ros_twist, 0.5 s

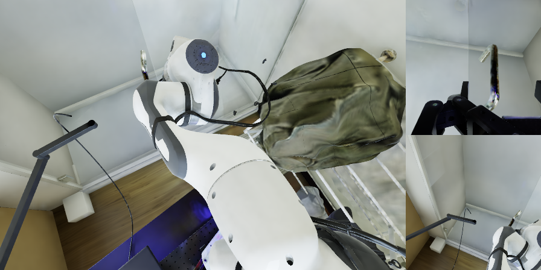R 576 -115 370, 55 2 -84, -4 100 0, 82. Camera 154 63 1000, 29 -23 -93, -62 -78 0

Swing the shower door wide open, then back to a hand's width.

twist: {linear: {x: 0.112, y: 0.027, z: -0.076}, angular: {x: 0.09, y: 0.00, z: -0.02}}
gripper: {position: 0.067}
